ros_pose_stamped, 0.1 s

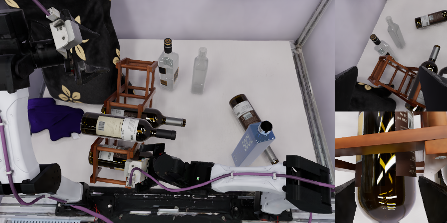R 129 99 145, 37 82 -44, 86 -12 50, 84. L 304 180 470, 41 -88 -24, -89 -32 -32, 84. Camera -120 -7 981, 45 3 -89, 2 -100 -2
right_pose: {position: {x: 0.1291, y: 0.0993, z: 0.1453}, orientation: {x: -0.549, y: -0.649, z: -0.507, w: 0.143}}
right_gripper: {position: 0.0842}
left_pose: {position: {x: 0.3036, y: 0.1801, z: 0.4697}, orientation: {x: 0.583, y: -0.528, z: 0.568, w: 0.243}}
left_gripper: {position: 0.0840}

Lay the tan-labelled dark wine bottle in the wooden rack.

right_pose: {position: {x: 0.1230, y: 0.0767, z: 0.1251}, orientation: {x: -0.566, y: -0.672, z: -0.464, w: 0.116}}
right_gripper: {position: 0.0844}
left_pose: {position: {x: 0.3035, y: 0.1800, z: 0.4699}, orientation: {x: 0.582, y: -0.529, z: 0.568, w: 0.243}}
left_gripper: {position: 0.0844}
